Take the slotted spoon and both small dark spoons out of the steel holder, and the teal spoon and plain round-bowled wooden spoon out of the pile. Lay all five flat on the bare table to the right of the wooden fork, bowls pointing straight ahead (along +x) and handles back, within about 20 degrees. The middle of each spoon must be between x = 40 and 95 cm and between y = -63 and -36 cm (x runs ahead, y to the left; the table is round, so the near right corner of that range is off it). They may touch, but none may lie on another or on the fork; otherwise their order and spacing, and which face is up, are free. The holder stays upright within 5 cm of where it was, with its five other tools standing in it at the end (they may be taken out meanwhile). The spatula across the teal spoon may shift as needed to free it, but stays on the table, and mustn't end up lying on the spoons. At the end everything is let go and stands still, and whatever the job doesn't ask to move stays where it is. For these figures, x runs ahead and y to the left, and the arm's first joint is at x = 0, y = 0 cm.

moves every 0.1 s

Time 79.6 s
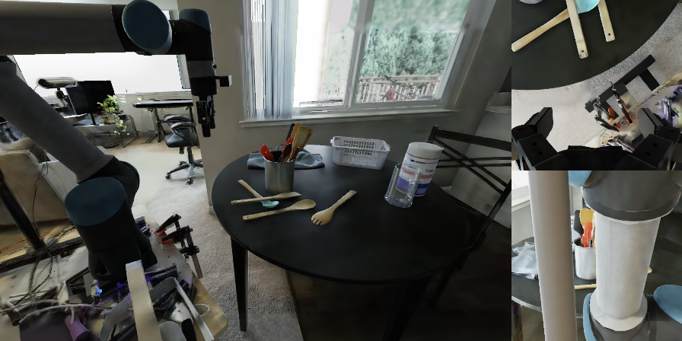C526 R465547408500600500502500400085

R507508499500498498460
R514517498501497495460
R528535496502493490460
R539550494503490486490
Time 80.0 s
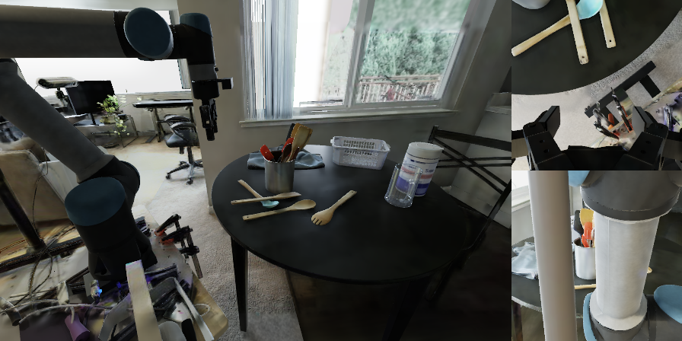C526 R467549408503600501504500400071

R551565493503487481470
R559576491504485478485
R562580491504484477500
R562581490504484477500
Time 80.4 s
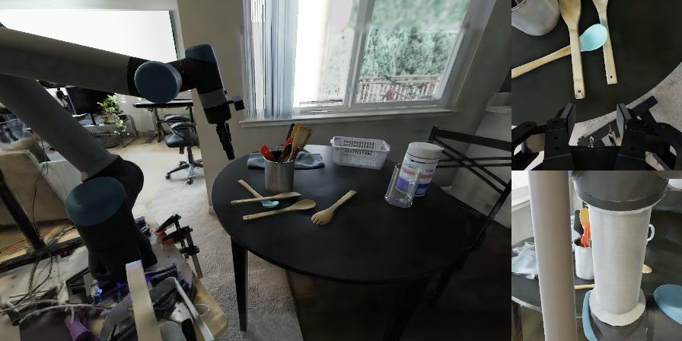C526 R482567406521598506517502402042

R555573491503486479500
R548565492503487481500
R536551493502490485500
R527540495502492489500
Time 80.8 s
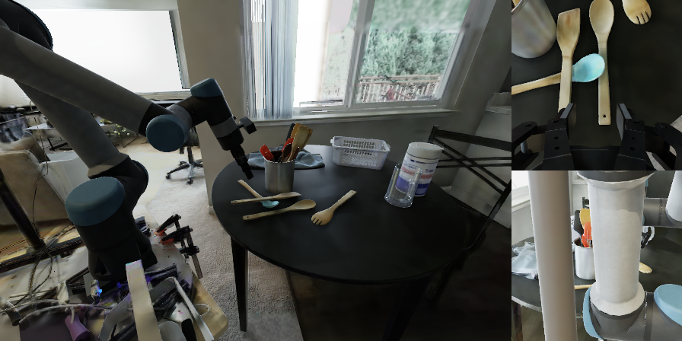C526 R495583404536592511528501404041

R517527496501495493500
R509517498500497496500
R504510499
R501506499
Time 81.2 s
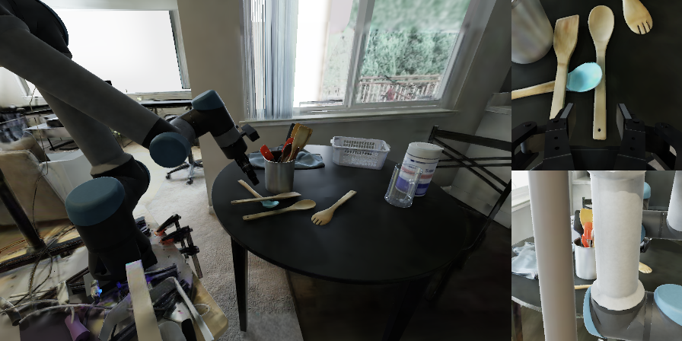C526 R498587404541590513531500405041

R499504499
R499504499
R498503499
R499502499
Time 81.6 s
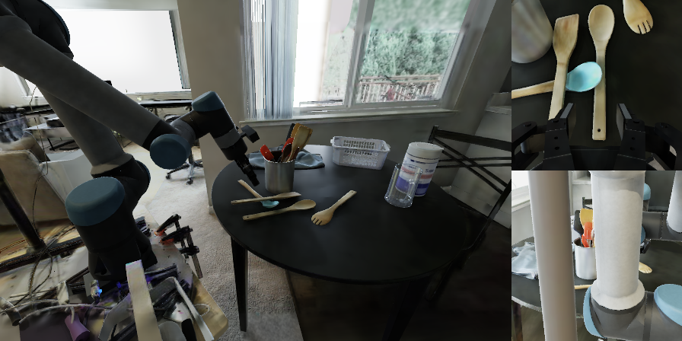C526 R498588404541590513532500405041

hold
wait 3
R501510500499500505500
R503520500497500509500
R507540500495501518500
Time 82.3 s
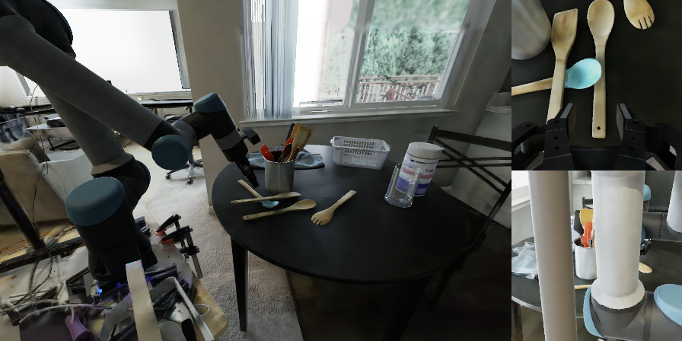C526 R498591403537592512531500405041

R510557500492501525500
R511565500491501529500
R511569500490501531500
R509562500491500527500
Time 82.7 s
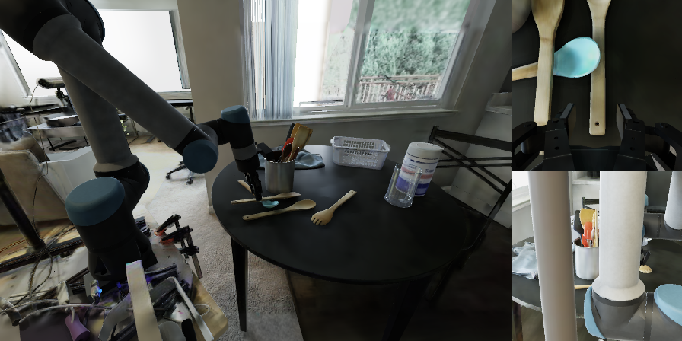C526 R501605403516599505531500405041

R507555501493500522500
R505549501495500514500
R504545501497500508500
R503540501498500504500
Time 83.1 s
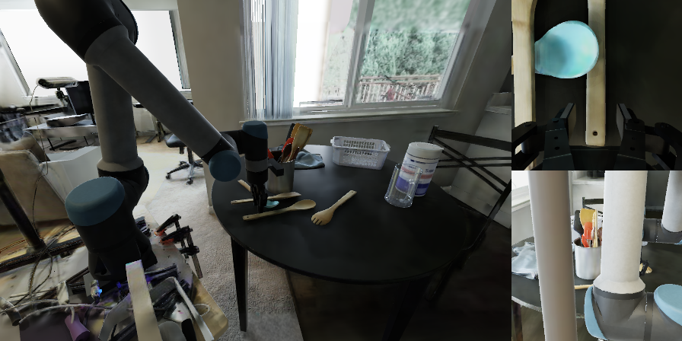C526 R502616403501600501530500405041

R502536501
R502525502
R501516502
R500509502500500500460
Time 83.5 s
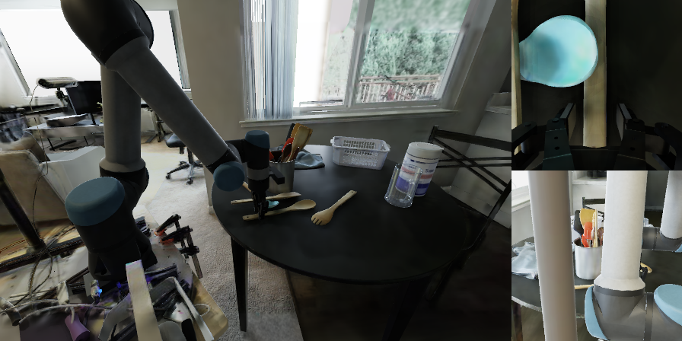C526 R502624403500600500530500405041

R500505501500500500460
R500502501500500500460
hold
R500500501500500500472
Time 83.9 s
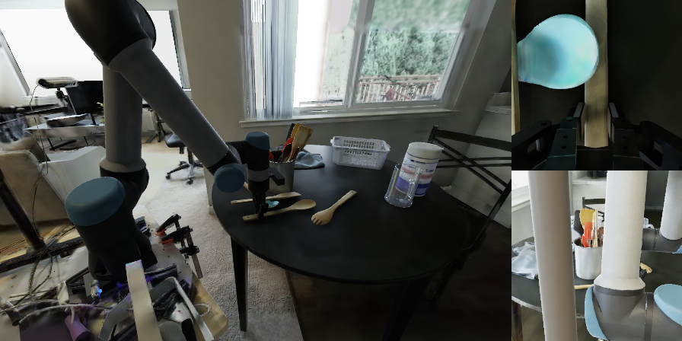C526 R502625403500600500530500405022

R500500501500500500478
R500500500500500500478
R500499500500500500478
R504498490500496500490
R507496481500492500490
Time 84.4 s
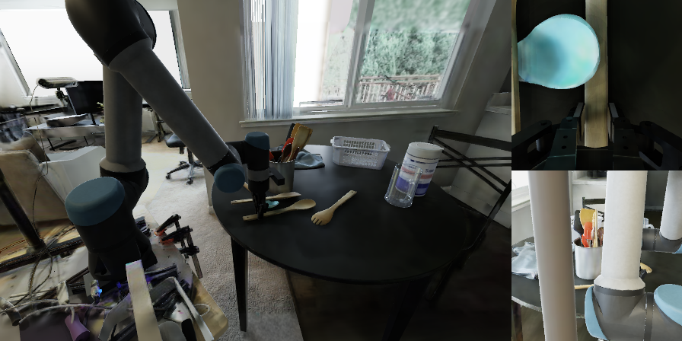C526 R503625403500600500531500405022

R513488470500489500490
R518480462500488500490
R529463456500490500490
R541448453500493500490
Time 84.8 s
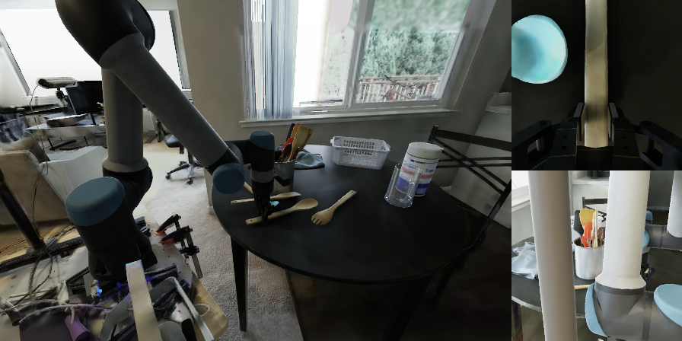C526 R507621395499600500540500408022

R559449450500495500490
R574455447500495499490
R587468446500494499490
R595480445500494499490
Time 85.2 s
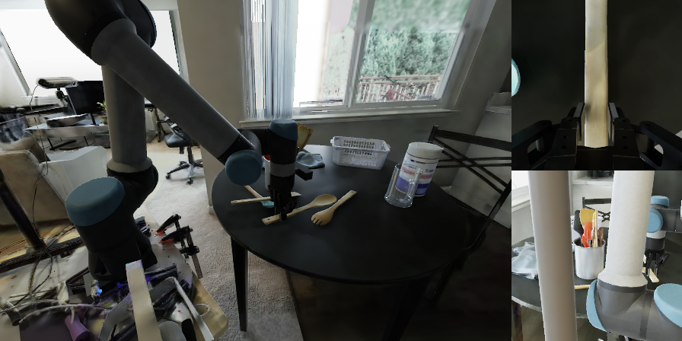C526 R523611383500600500544500410022

R599489444500493500490
R602494444500493500490
R603497444500493500490
R603498444500493500490
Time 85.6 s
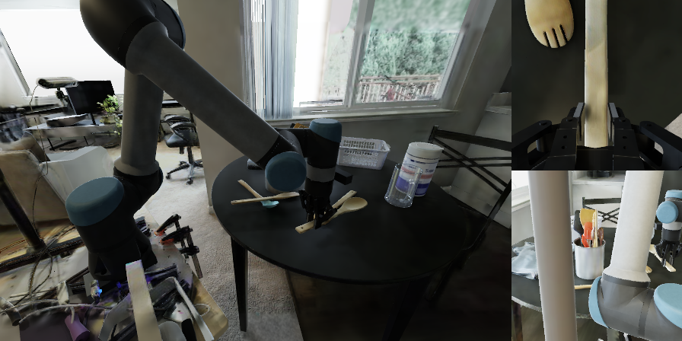C526 R544609372500600500549500413022

R603499445500493500490
R604499446500493500490
R605500451500493500490
R607502456500494500490
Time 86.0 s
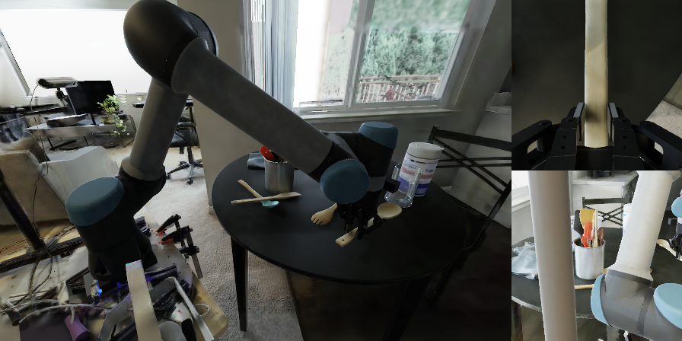C526 R572609358500600500554500416022

R609505467500495500490
R610507477500497500490
R604510489
R596513498
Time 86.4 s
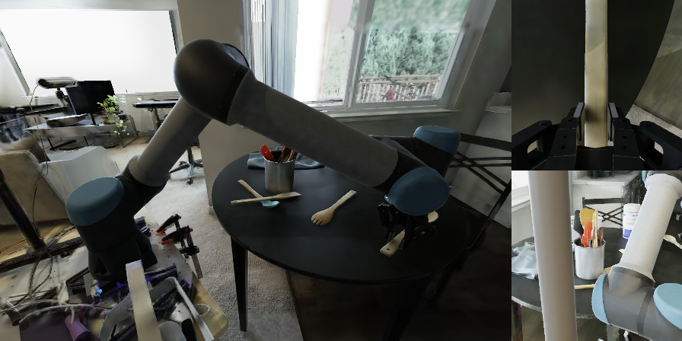C526 R598610351500600500557500418022

R579518504
R565523507
R548530507
R536536506
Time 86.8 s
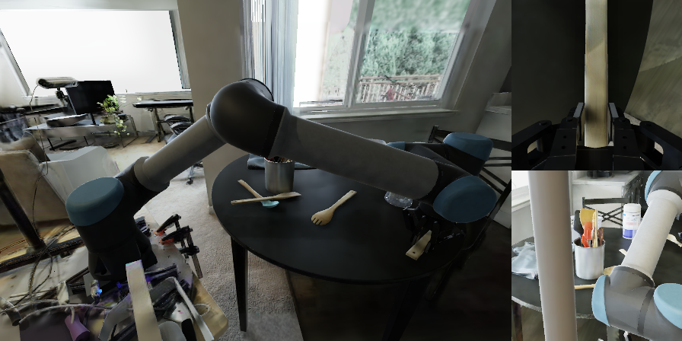C526 R614614352500600500557500418022

R525536505
R518534503
R511525502
R507516501
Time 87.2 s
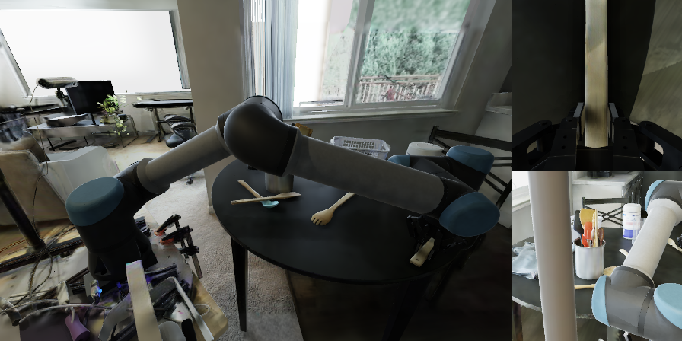C526 R620623354500600500557500418022

R504509500500500500514
R503504500500500500514
R502502500500500500514
R501501500500500500514
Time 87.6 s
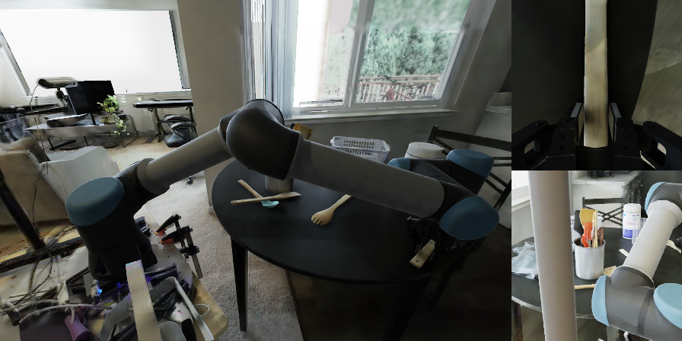C526 R621625354500600500557500418026

R500500500500500500509
R500500500
hold
R498488500
R495477501
R480461508500501500506
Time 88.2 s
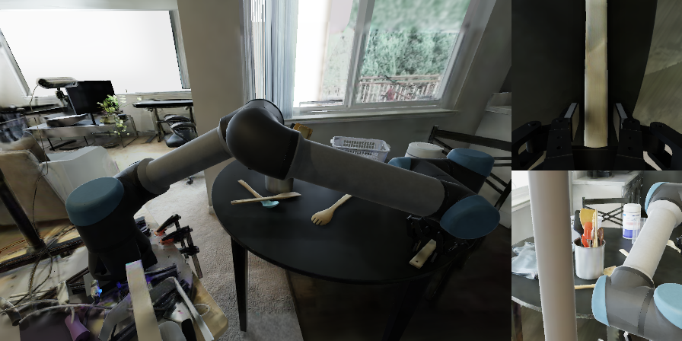C526 R620624354499600500557500418036

R466447514500502500506
R443450524500505499506
R424457532500507499506
R410467539500509499500
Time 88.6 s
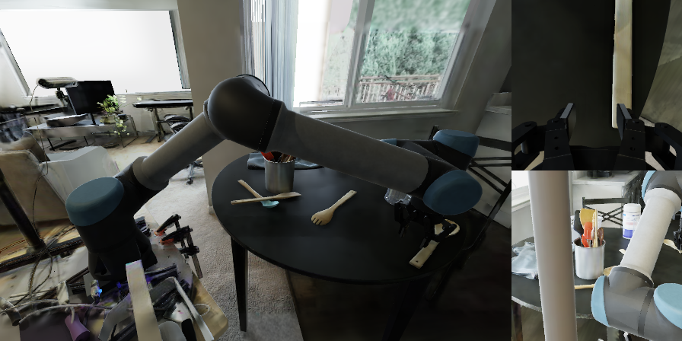C526 R609613359499600500554500416041

R401475543500510499500
R397480545500510499500
R395483545500510499500
R394484545500510499500
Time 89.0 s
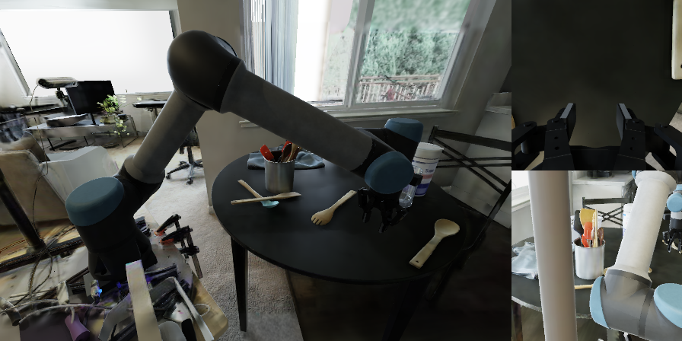C526 R588609368499600500548500412041

R393484545500510499500
R393485546500510499500
R393485546500510499500
R394486546500510499500
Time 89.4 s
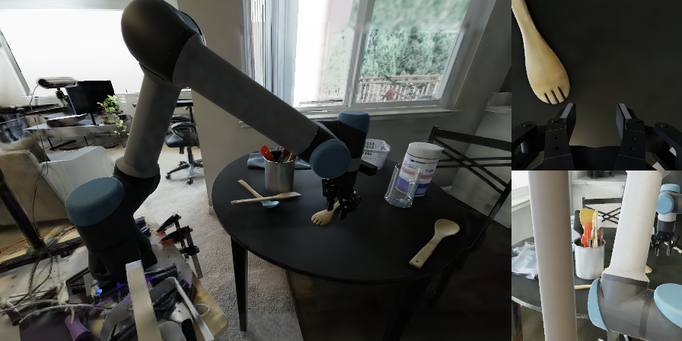C526 R560606381499600500539500408041

R394486545500510499500
R394486546500511499500
R395487547500511499500
R397490552500510499500
